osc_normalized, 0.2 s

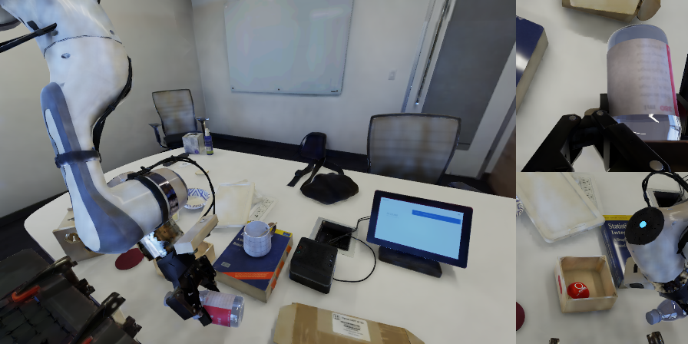R 317 -258 106, -2 -63 -78, -92 -30 26, 62. Camera 115 -494 594, 78 42 -46, 46 -89 -3

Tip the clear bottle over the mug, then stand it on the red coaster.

[0.000, 0.000, 0.000, 0.000, 0.000, 0.000, 0.53]
